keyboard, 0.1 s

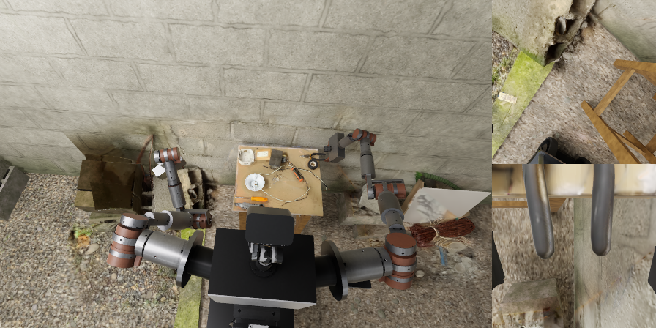R 485 1365 850, -24 95 19, 10 -17 98, 66. L -346 1271 686, 3 96 29, 81 -19 56, 72. Camera 1411, 1 87 50, 100 -1 0

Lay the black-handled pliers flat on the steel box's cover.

R> a2 f8 w2 x3
